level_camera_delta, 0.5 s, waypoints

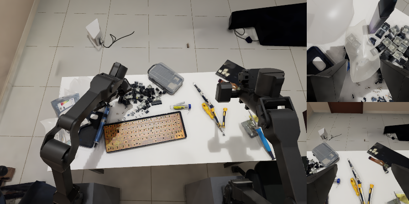R 292 617 351, -5 62 78, 100 1 5, 86. L -190 827 399, -20 93 30, 82 0 57, 48. Camera 900, 0 91 41, 100 -1 0

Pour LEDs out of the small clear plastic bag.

R500500500500500500500 L492527517500500501452
